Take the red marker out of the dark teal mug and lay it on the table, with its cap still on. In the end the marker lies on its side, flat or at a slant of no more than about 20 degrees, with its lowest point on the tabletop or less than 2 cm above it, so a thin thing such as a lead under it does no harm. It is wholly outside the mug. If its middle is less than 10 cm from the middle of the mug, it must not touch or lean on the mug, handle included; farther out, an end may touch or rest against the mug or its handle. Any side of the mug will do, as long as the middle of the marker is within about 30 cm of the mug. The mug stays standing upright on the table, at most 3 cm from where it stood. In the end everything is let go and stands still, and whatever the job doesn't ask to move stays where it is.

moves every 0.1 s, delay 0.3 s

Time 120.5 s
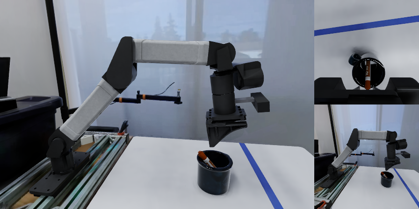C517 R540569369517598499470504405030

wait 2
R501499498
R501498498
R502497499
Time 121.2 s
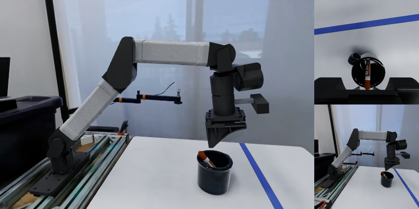C517 R539570369516599499470504405030

R504495499
R503495500
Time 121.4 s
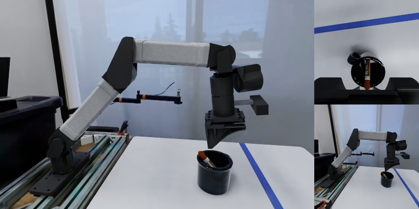C517 R539570369515599499470504405030

R502495500
R502495500
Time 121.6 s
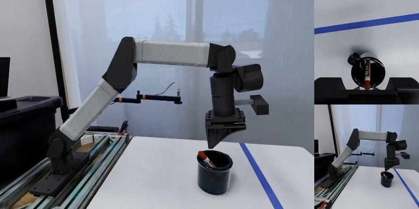C517 R539570369516599499470504405030

R501496500
R504505497500500501500
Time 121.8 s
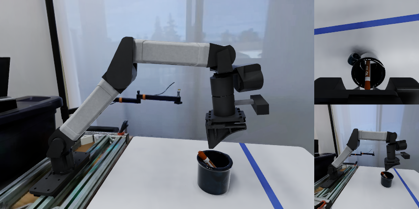C517 R539570369517599499470504405030

R507515495500501504500
R507525495500501506500
R502538496500501510500
R493546497500502514500
R491545497500502515495
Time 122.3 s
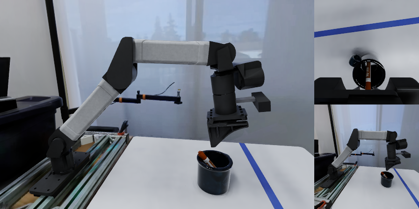C517 R543568369522598499471506405030

R491537497500502513495
R491531497500502511500
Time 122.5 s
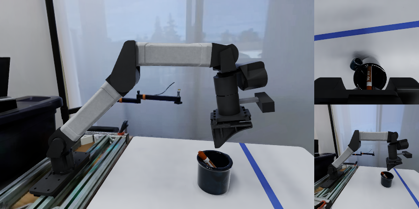C517 R543572369518598499470505405030

R490526497500502510500
R489526498500502510500
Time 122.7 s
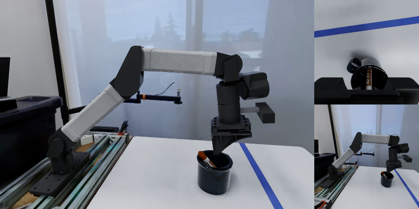C517 R543577369514599499470504405022

R489528498500502511500
R488531498500503512500
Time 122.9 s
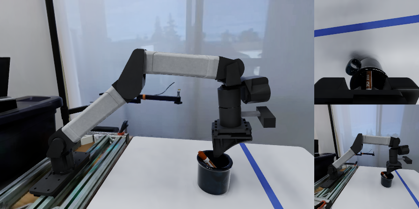C517 R543578369514599499470503405025

R488530498500502512500
R487527498500502511500
